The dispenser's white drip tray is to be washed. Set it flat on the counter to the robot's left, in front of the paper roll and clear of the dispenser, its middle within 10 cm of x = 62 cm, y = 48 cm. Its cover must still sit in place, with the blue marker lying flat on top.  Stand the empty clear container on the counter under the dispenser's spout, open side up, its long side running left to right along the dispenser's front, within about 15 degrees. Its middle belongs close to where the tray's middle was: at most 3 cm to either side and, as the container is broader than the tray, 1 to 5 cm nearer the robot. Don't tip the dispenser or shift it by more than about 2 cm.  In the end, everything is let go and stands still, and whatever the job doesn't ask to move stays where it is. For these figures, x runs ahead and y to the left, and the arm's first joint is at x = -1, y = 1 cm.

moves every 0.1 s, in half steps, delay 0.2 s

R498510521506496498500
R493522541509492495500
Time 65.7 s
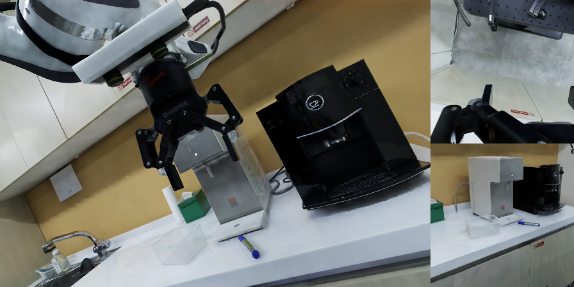C499 R492513324497599485403500522088e414431246

R485544587520484490500
R477564625528478488500
R469578650534474487500
R465584659536472486500
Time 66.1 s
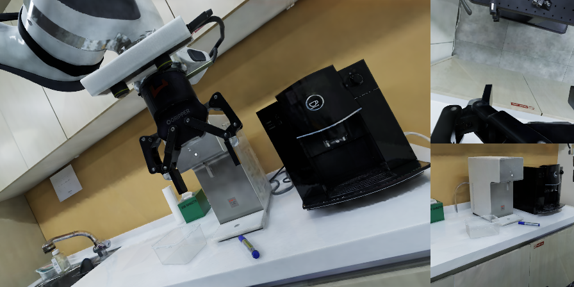C499 R492516331501599490402503518088e415431246

R466586661537472485500
R466586661537472485500
R468584660537470485500
R470584662536470486500
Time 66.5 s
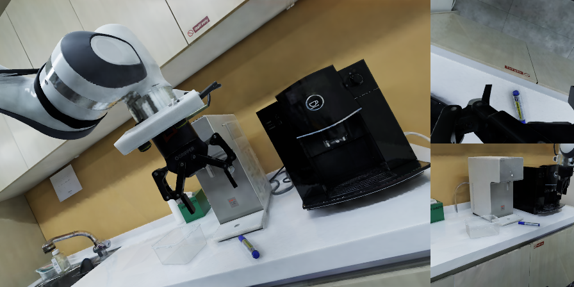C499 R488528354510599509401510505088e420429251

R474580653534470487500
R478578645532472487500
R486564614524478489500
R495550588518484491500
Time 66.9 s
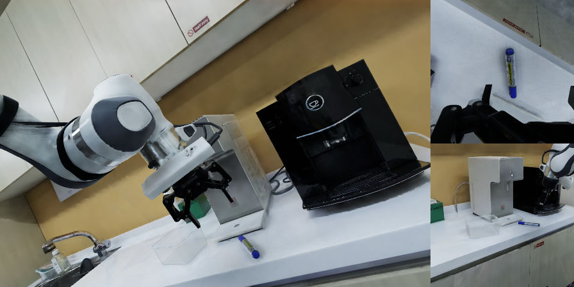C499 R482539377515594530402518493088e427426264

R504528553511490495500
R512508534507494496500
R512494522
R511488516
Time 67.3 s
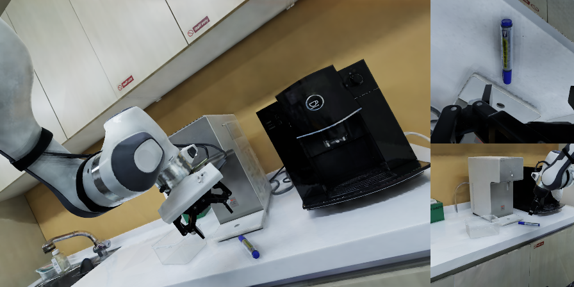C499 R479548389516591539403522487088e431426278

R508488512
R507490510
R505492509
R504496505
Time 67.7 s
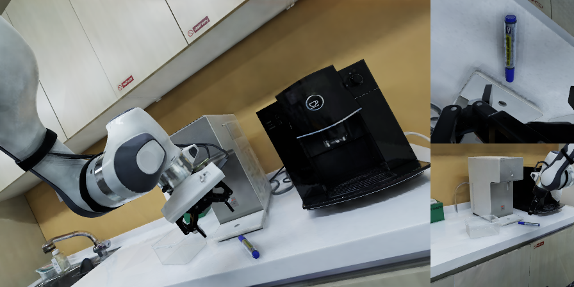C499 R480548390516590540404523486088e431426279

hold
hold
hold
hold
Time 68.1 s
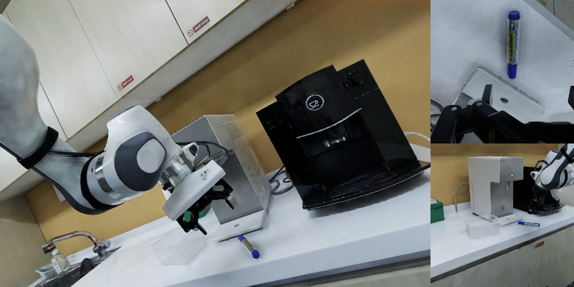C499 R481547391516590541404524486088e432426279

R510520507494500508460
R520538513488498516460
R533568522477496529461
R543592529469492538471
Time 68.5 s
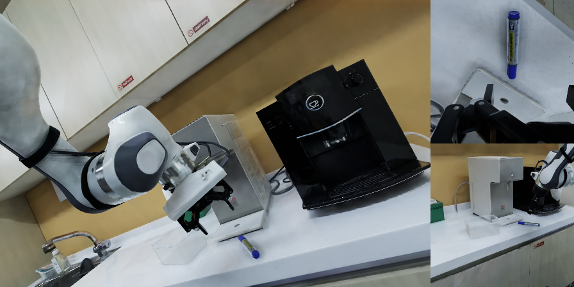C499 R481547391515590540403522486080e432426281

R541594534474492532480
R537588535481494520490
R522576527488496510500
R509562516491498507500
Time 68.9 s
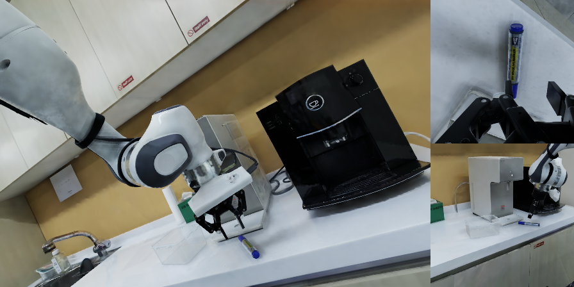C499 R486558393499595531402504483046e434429295

R500544508495498505500
R497528505497498505500
R499518502
R500512500
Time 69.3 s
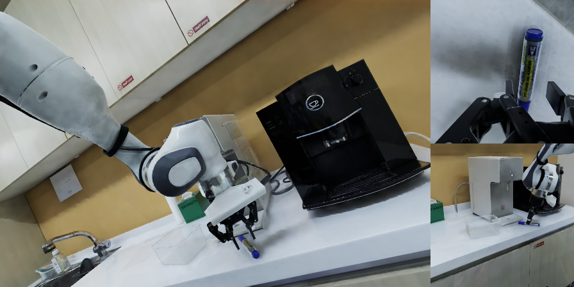C499 R489568395497596527402502482045e434433307

R499508498
R499504498
hold
hold
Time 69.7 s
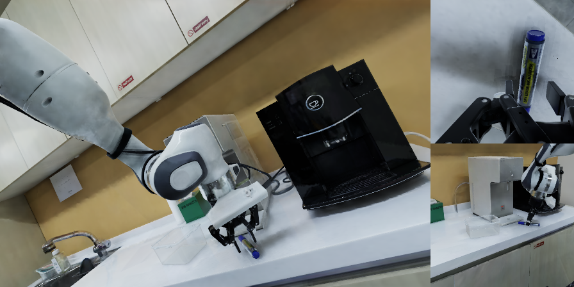C499 R488570396497596527402502481045e434434309

hold
R501502498499502504460
R501502498499502504460
R499500498499502504460
R498500499499500504467
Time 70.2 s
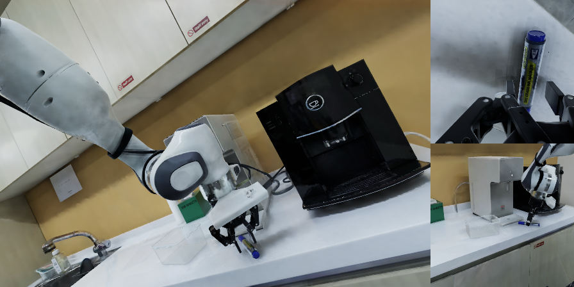C499 R489570396496596527402502481038e434434309

R496500501499500502477
R496500501501500502483
R496500501500500500483
R498500501500500500483
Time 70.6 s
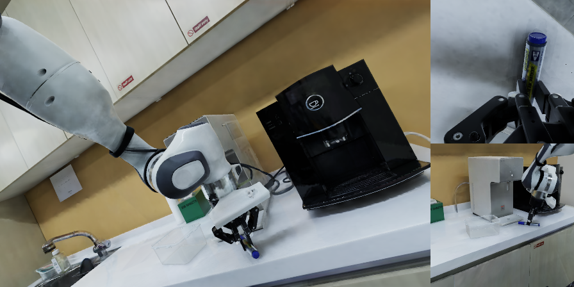C499 R489570396495596527402500481018e435434309

hold
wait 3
R502486499506512500490
R502472499515524500490
R500452506527552501490
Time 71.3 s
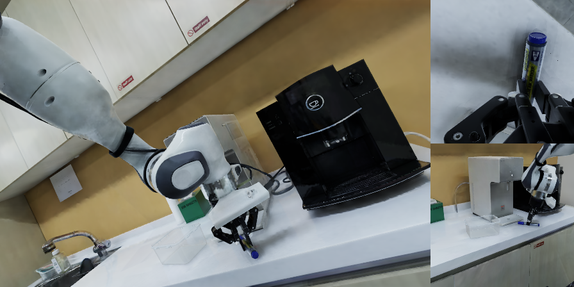C499 R488570396495596527402500482018e435434309

R496438507540574501490
R484434509535592507490
R485432513525598510490
R487440514517576510490
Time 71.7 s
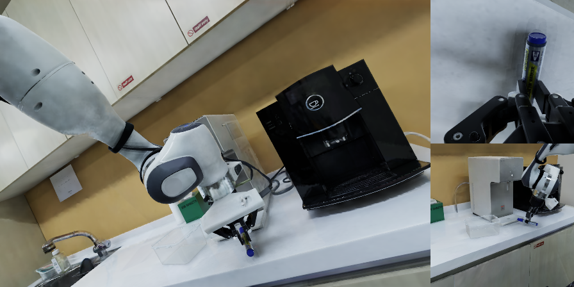C499 R489566398501592539400498506018e434433307

R481458516513570511490
R484472509508558508490
R484480509507558509490
R484484511508556508490
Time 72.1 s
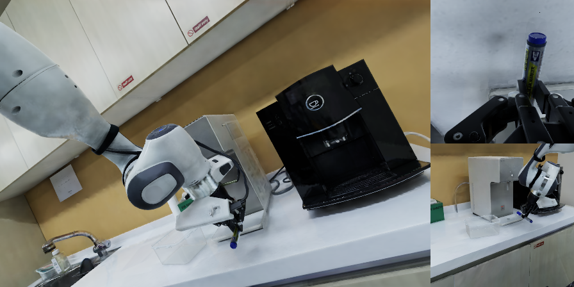C499 R488559403512589545411490544018e431432304

R483490515508564508490
R484494517508558506490
R481498528511574509490
R477498544512590513490
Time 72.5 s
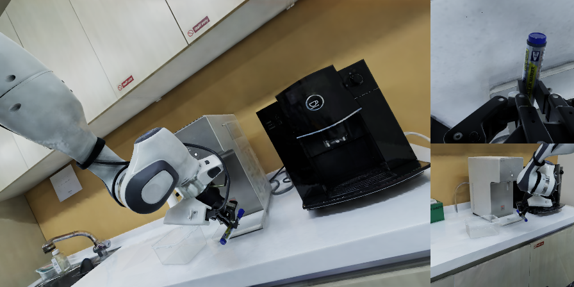C499 R486557406518589543428483567018e427432305

R475500559514602515490
R479502574512608513490
R488502584511612511490
R499508579511610509490
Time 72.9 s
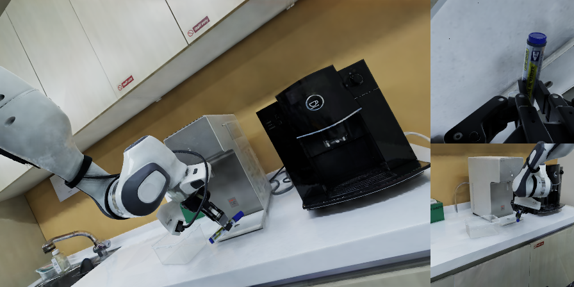C499 R481557411525589537465473590018e415436311

R509514570510606507490
R517516553509582502490
R521516538506560498490
R520512526505536496490
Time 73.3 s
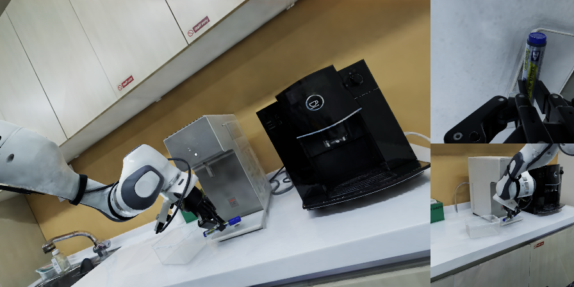C499 R477560421532591525518468593018e395448322

R517506518504520499490
R514504515504512499490
R512504513502508501490
R508504514503506503490
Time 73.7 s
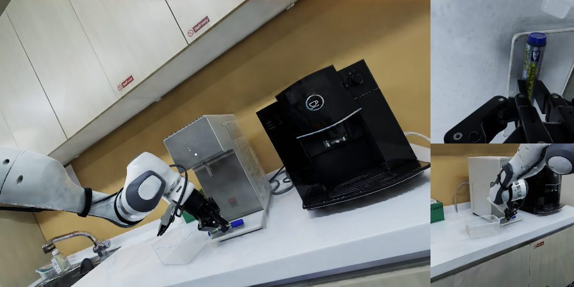C499 R479563425538590520533466588018e388457328

R506506513503506503490
R503504512503506503490
R503502510
R500502508
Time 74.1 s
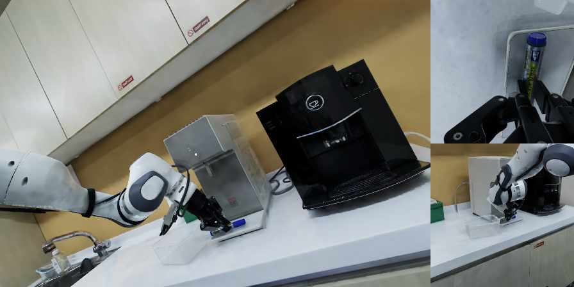C499 R480564426538590520534466588018e389459329

R500502506
R499502504
R499502504
R499502504
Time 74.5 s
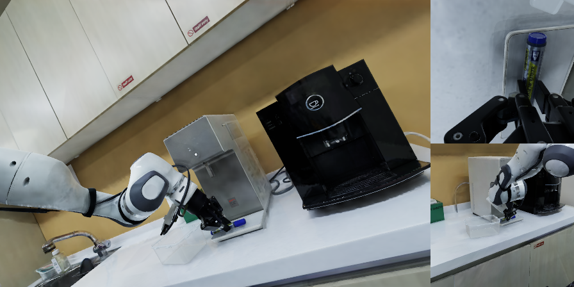C499 R480564426538590520534466588018e389459330

hold
hold
hold
hold
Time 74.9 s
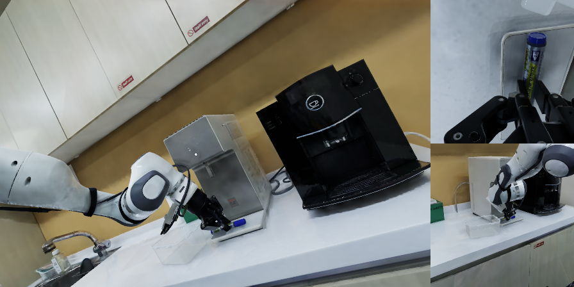C499 R480564427538590520536466587018e389459330

hold
R499500498500498500530
R499498498500498500530
R499496498500498500530
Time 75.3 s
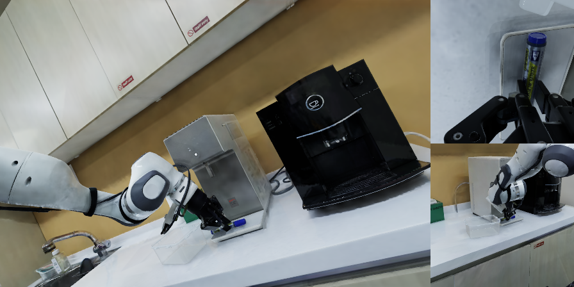C499 R480564427538590520536466587018e390459330

R498496494498500501521
R495482483498500501512
R491466474
R464440460
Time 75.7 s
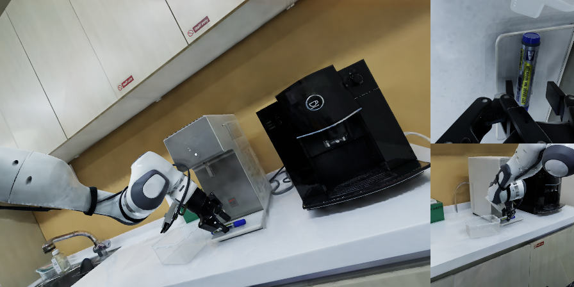C499 R480563428538590521536465586046e389459330

R437416447499502502500
R398410445498504509500
R369418447498506515500
R347434466496512524500
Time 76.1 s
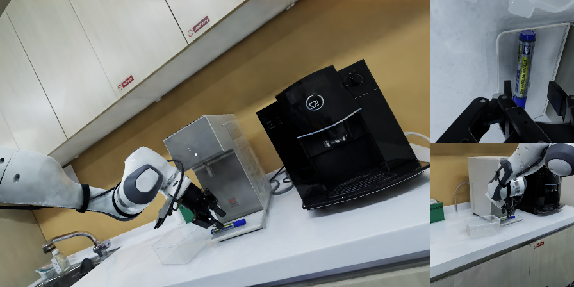C499 R476556426538591520538465586048e386457325

R342446484496516530500
R345452502495520535500
R350450519496522537500
R366450525497522534500
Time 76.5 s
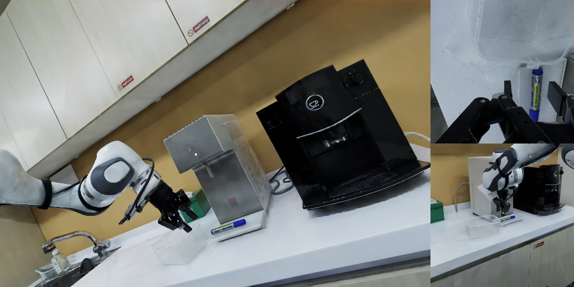C499 R453548424527595517547471584048e380452314

R376450526496520532500
R402460521497516526500
R423468515498512521500
R457476510500508515500
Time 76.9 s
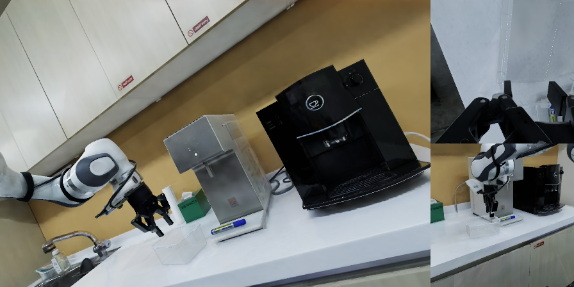C499 R432543428514598513559481579048e380450311

R482484503501506510500
R496488499500504508500
R499488498500502508500
R498488499502502506500
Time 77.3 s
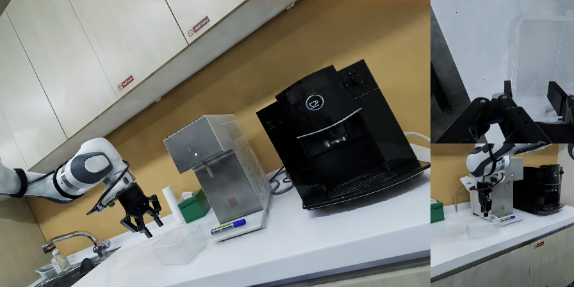C499 R425541430509599512562485577048e381449311

R496488499502502506500
R496490499
R498492499
R499496496
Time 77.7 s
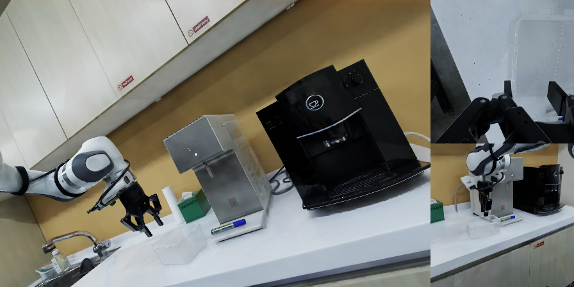C499 R425540430508599512563486576048e382448311

hold
R503504495
R503504495
R505504495
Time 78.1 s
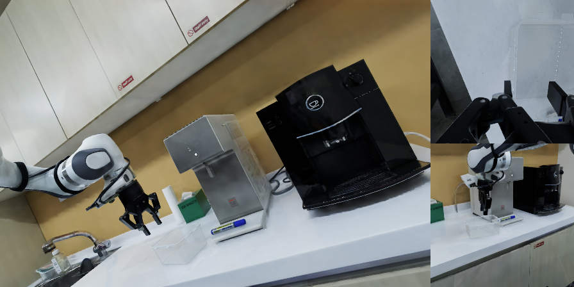C499 R424539430505599513564487576048e383447311

R507504496
R507504496
R505502496
R504502499
hold
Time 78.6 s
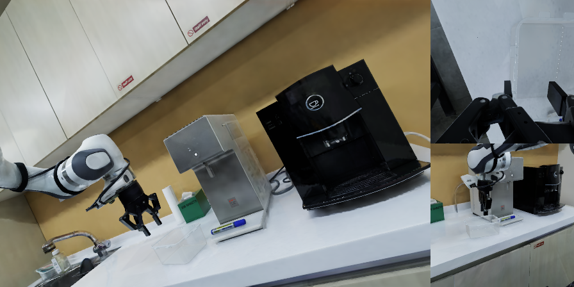C499 R424539430506599512564487576048e383447311

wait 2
R504516499496498501500
R505532496490498503500
R507554496487498506500
R510568497485496506500
R511574503488496503500
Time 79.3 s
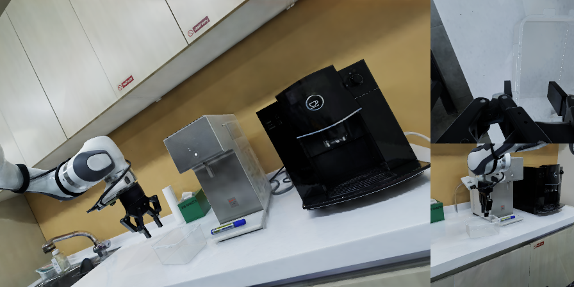C499 R424542428505599510564489576048e384448312

R508576508494494502500
R504570513
R501562518
R502542522504496501500
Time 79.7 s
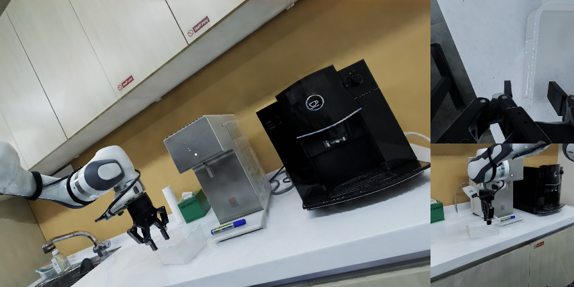C499 R425553426504600503565496576048e385450316

R504526522504496501500
R506512521507496502500
R504506524507496502500
R504504524507496502500
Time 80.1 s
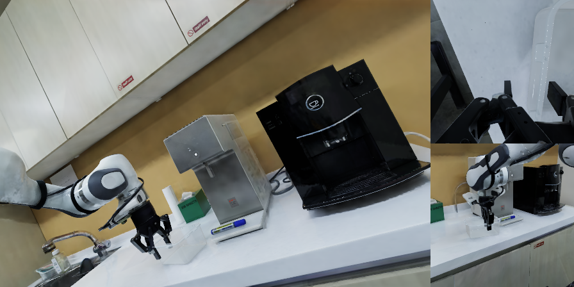C499 R425559426504600501564496577048e384452319

R504504522507496502500
R503504518505496503500
R504504513
R502504508
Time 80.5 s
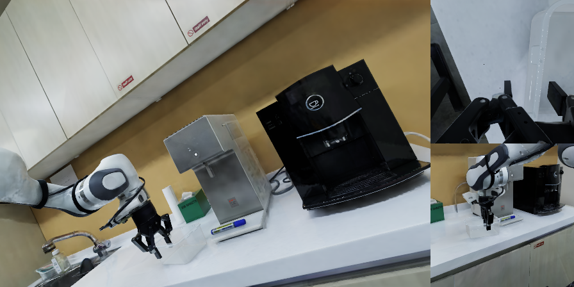C499 R425559427503600503564496577048e384453319

R501502504
hold
hold
hold
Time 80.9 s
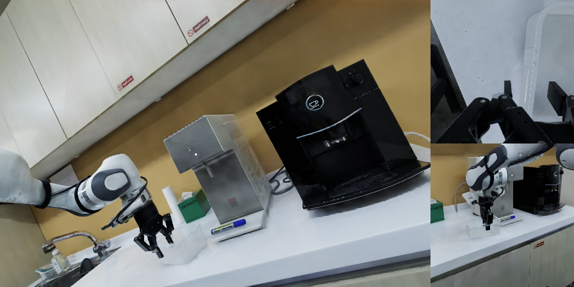C499 R426560429503600504563495578048e384454320

hold
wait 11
R499498498500500500460
R499498498500500500460
R499498498500500500460
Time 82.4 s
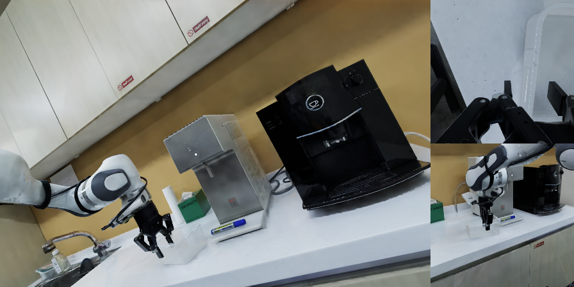C499 R426560429503600504563495578046e384454320

R499498498500500500465
R499498498500500500475
R499498498500500500484
R499498498500500500494
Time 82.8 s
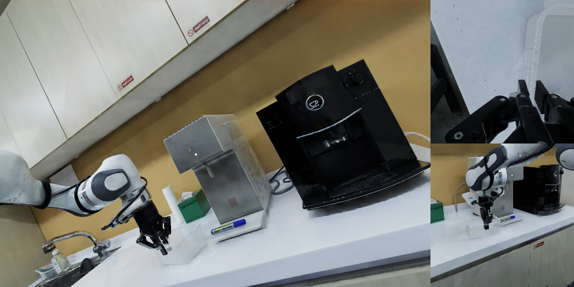C499 R426560429503600504563495578011e384454320

R499498498500500500495
R499498498500500500495
R499498498500500500495
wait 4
R496482501499502498495
R493462506
R494448545499492498495
